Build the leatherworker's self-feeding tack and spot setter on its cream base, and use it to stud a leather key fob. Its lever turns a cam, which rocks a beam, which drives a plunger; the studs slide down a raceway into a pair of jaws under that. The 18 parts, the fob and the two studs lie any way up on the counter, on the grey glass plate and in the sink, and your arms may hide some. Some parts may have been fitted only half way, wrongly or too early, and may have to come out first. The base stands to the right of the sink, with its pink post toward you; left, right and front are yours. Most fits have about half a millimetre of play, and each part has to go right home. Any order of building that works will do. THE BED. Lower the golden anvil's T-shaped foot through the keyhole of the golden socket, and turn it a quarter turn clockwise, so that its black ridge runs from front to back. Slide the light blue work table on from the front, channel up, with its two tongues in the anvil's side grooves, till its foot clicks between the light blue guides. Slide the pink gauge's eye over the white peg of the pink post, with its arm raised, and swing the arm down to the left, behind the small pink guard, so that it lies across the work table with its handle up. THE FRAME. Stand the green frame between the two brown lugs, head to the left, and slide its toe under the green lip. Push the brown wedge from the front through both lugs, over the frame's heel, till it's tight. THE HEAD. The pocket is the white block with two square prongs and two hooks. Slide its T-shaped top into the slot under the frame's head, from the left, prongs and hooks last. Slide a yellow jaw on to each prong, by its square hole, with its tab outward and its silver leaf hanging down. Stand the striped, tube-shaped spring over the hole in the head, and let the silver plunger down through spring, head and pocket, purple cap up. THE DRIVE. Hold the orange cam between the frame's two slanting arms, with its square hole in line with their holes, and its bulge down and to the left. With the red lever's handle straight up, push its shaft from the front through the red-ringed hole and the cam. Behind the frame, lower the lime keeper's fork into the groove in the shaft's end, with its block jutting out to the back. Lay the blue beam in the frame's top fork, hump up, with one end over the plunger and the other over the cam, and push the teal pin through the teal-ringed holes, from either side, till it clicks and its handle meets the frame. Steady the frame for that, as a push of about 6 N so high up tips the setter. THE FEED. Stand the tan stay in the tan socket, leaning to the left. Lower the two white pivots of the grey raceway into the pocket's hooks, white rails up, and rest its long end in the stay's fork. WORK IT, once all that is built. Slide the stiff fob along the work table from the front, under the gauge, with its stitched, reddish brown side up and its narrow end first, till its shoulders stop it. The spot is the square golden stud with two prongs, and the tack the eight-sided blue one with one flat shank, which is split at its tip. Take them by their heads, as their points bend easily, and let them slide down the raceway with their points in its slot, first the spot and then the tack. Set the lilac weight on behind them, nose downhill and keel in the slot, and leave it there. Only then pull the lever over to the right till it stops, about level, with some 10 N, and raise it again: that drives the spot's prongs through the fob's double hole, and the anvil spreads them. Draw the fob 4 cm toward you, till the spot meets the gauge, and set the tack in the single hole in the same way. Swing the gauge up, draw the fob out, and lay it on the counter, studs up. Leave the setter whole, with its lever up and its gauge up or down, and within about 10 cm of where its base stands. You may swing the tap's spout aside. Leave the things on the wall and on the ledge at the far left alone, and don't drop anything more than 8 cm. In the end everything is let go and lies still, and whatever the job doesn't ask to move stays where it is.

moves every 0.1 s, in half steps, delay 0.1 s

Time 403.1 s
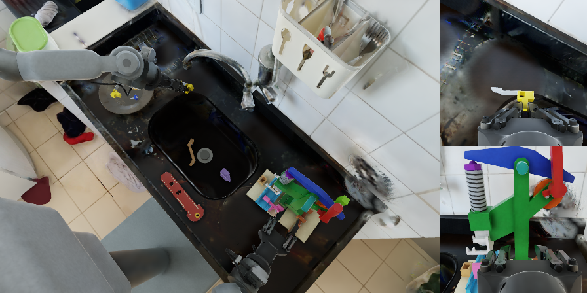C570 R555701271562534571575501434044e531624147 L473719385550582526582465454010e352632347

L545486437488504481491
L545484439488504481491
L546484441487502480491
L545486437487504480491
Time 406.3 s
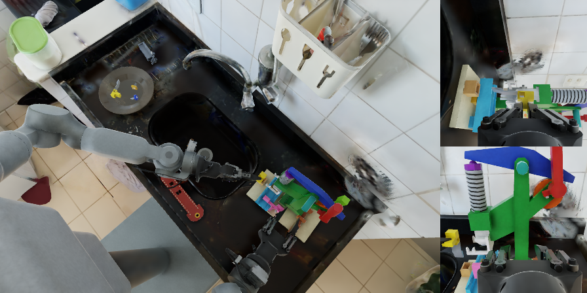C570 R555701271562534571575501434044e531624147 L534701296598504482504400497010e376674327

L509496489
L510498488497500497491
L512496489497500494491
L509496489
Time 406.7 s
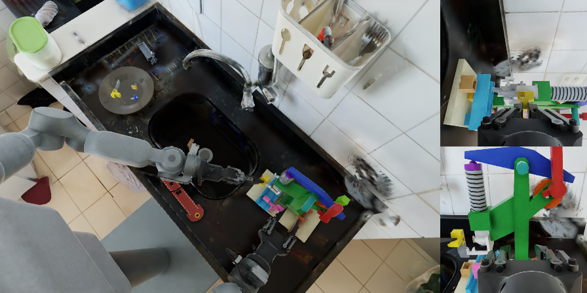C570 R555701271562534571575501434044e531624147 L536700293598501481501400499010e378676326

L506500495
Le499508490
Le497508491
hold
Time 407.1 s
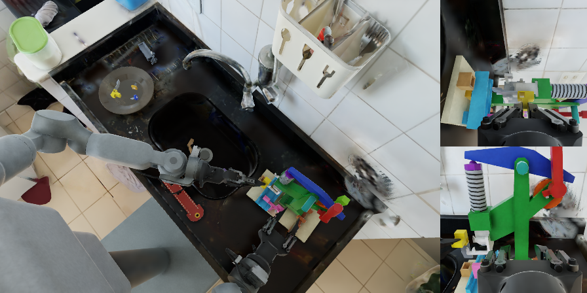C570 R555701271562534571575501434044e531624147 L536700292598500481500400499010e379677324

L501498504
hold
hold
hold
hold
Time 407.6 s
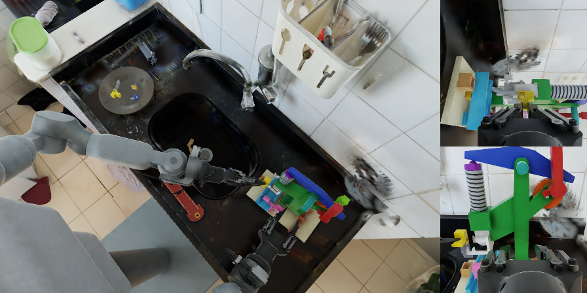C570 R555701271562534571575501434044e531624147 L537700292598500481500400499010e379678324

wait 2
L504500496
L509500492
L512502489497498500491
L512504492
L509504492
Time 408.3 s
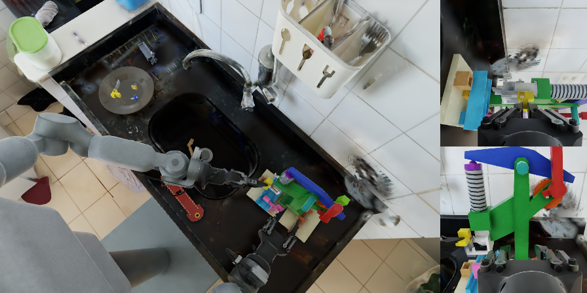C570 R555701271562534571575501434044e531624147 L538700291598499482499400500010e380679323

L506504495
L506502495
L506500495
L506500497
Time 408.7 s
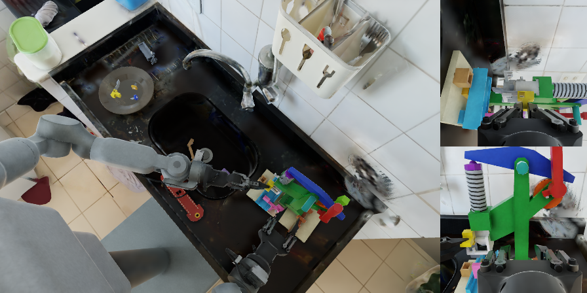C570 R555701271562534571575501434044e531624147 L540700290598499482499400501010e382679322

L506500497
L503502497
hold
hold
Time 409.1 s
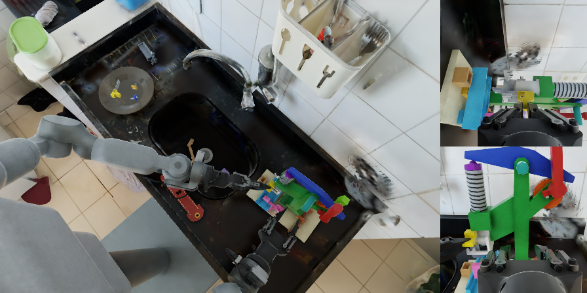C570 R555701271562534571575501434044e531624147 L540700289598499482500400501010e382680321

hold
L503500497
L504498499
L509498495
L512500492
L512498489
L513500491
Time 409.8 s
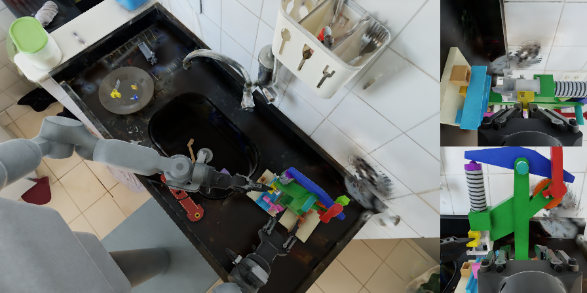C570 R555701271562534571575501434044e531624147 L542700288598500482500400501010e384680321

L509500495
L504500496
L503500497
L506498495
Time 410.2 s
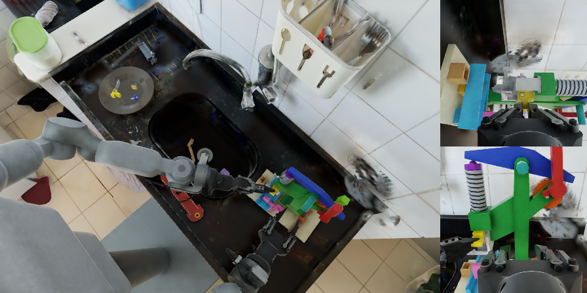C570 R555701271562534571575501434044e531624147 L543700287598499482500400501010e385681320

L507498496
L504500499
hold
L502498496
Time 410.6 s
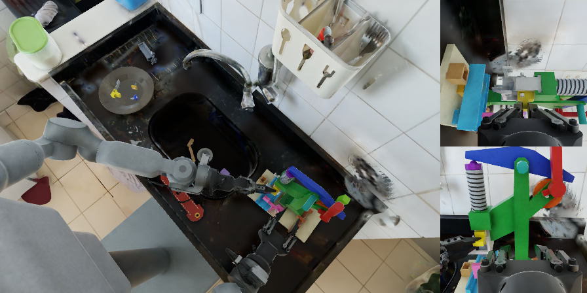C570 R555701271562534571575501434044e531624147 L544700287598500483500400500010e386681320

L502498496
L502498496
L500500497
L500500497
L502498496
L502498496
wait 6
L500498497500502500515
L500498497500502500515
L500500497500502500513
hold
hold
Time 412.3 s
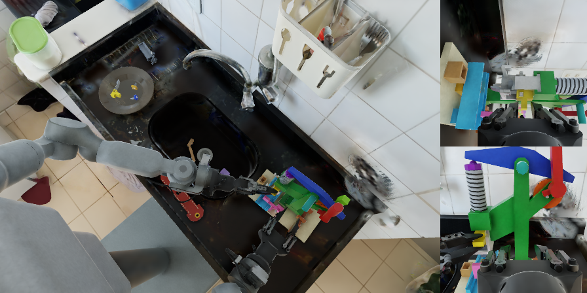C570 R555701271562534571575501434044e531624147 L544700286598499482500400500023e386681320

hold
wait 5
L487500504
L473500506
L450500508
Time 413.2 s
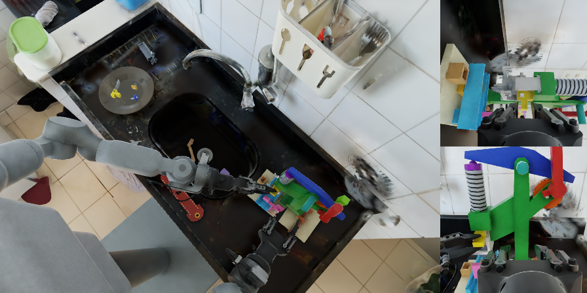C570 R555701271562534571575501434044e531624147 L543700287598500481500400500023e384680321

L436498507
L434500523508506503500
L439500535514512506500
L443500545520514506500e448460535
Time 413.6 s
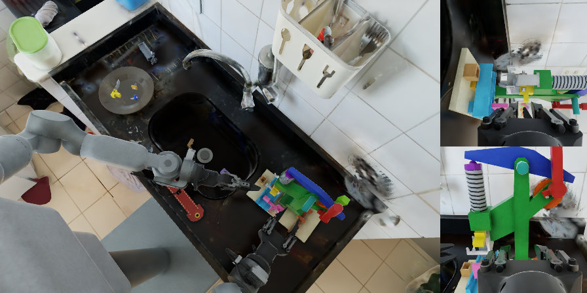C570 R555701271562534571575501434044e531624147 L531701290598502478502400497023e374676325

L466498526511508503500e468480513
L465498527510508505500
L451504526514512506500
L442506549521514508500
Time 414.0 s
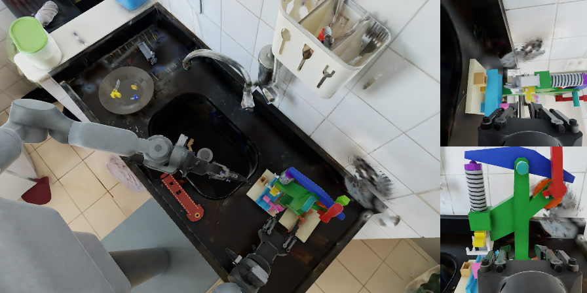C570 R555701271562534571575501434044e531624147 L522702297595509471505401487023e367670330

L465498524513510505500
L468498527511508503500
L454502527515512505500
L442506549521514508500
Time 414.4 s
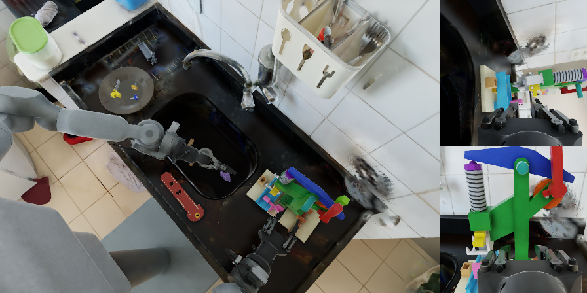C570 R555701271562534571575501434044e531624147 L512703303592516465508403476023e361662335

L466500526511510503500
L466500526511508503500e479478506
L451506529515512508500
L442504549519512509500
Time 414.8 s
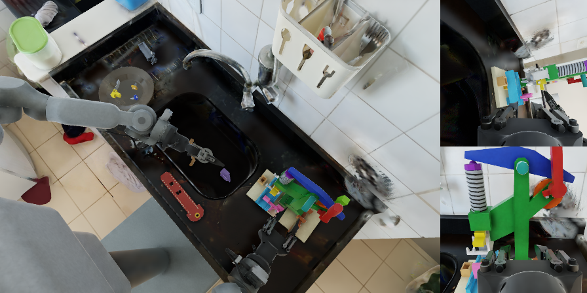C570 R555701271562534571575501434044e531624147 L503704310588524459509407465023e356655338

L468498527511508503500
L468500527511508503500
L452506534515514508500
L441506552521514508500
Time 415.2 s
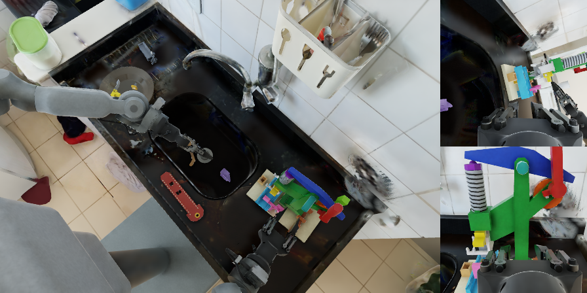C570 R555701271562534571575501434044e531624147 L494705316583532455510411456023e351648340

L468502533511508503500
L465506527510508505500e492464512
L451508532515512508500e490454515
L440508550521514508500
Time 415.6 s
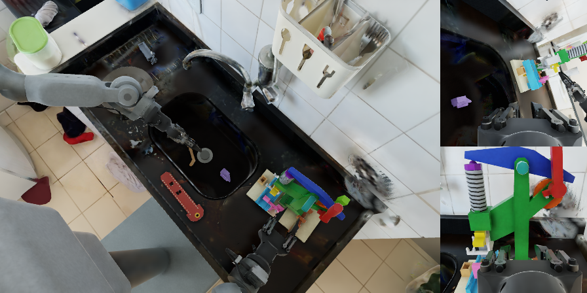C570 R555701271562534571575501434044e531624147 L485706323578540452510416446023e348641342

L466504528513508505500
L466506528511508506500
L451508532515512508500
L441506552518512508500
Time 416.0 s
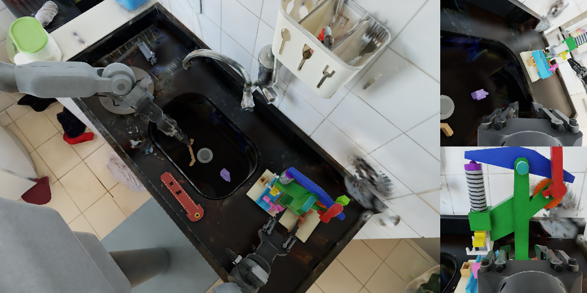C570 R555701271562534571575501434044e531624147 L476707329572549450508423437023e346635343

L465504530511508503500e495470507
L468504530513508505500e498470507
L452508534515514508500
L442506549519514509500
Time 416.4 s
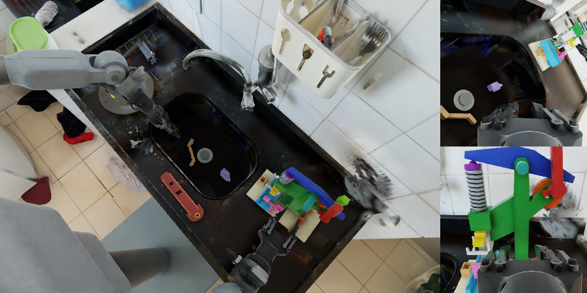C570 R555701271562534571575501434044e531624147 L466709336566556450506430429023e344629344

L465506530511506506500
L466504528511508503500
L451508535515514505500
L441506552518512508500
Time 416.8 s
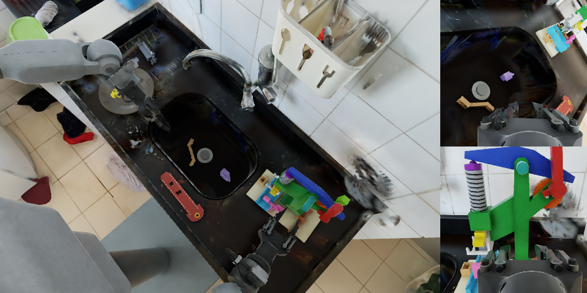C570 R555701271562534571575501434044e531624147 L457710343559564451503438422023e342626344

L466502531511506506500
L466504528513508505500
L452508534517514506500e494478500
L442506546518514508500e490474498
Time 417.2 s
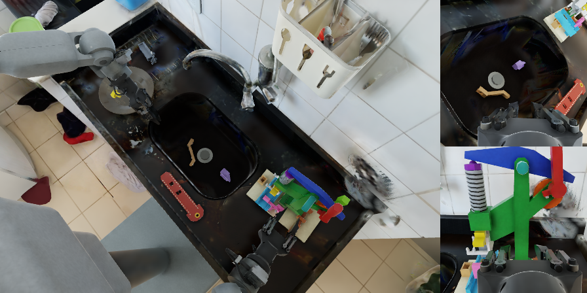C570 R555701271562534571575501434044e531624147 L448711350552572454499446416023e340623343

L465502530510508505500
L466504528511508503500
L452508536517514506500
L442506546519514509500
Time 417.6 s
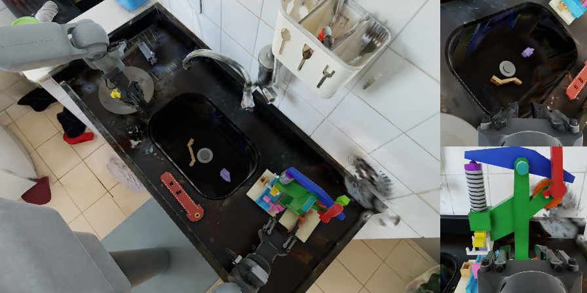C570 R555701271562534571575501434044e531624147 L439712357545578457494455411023e339620343

L466502528511508503500
L466502526511508503500
L451506535515512508500
L442506546518514508500
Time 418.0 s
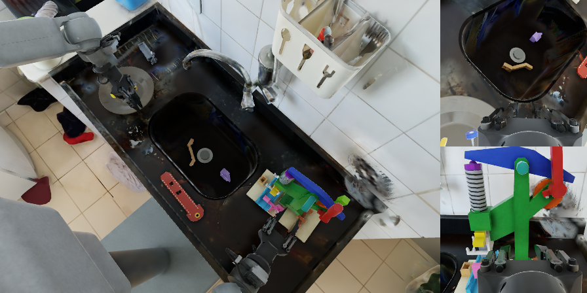C570 R555701271562534571575501434044e531624147 L429713364538584462489464407023e337618342

L466504528511508503500
L465504527511508503500
L452506536517514506500
L442506543518514508500
